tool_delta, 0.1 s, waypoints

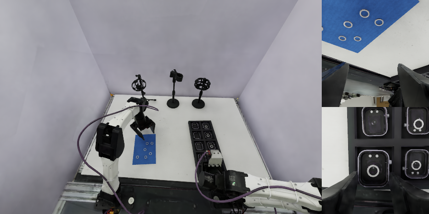R 232 759 201, 1 71 70, 100 0 -1, 43. L -103 724 408, 10 99 -13, 78 0 63, 70. Camera 832, -2 75 66, 100 3 0

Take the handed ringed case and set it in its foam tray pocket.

R497498504501501499457 L500501500500500499500
